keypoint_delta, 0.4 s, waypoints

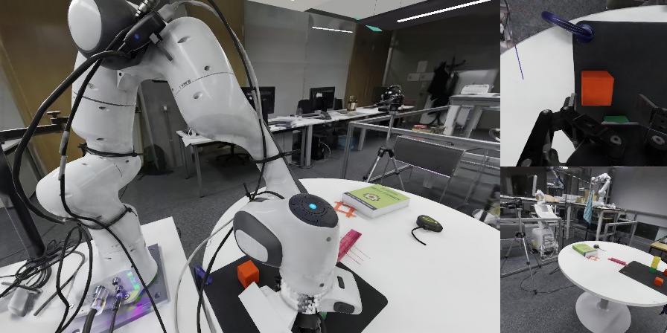R 86 506 259, -1 100 3, -54 -3 84, 86. Camera 575, -1 37 93, 100 3 0

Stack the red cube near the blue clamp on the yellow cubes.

R507543494479498528522503462
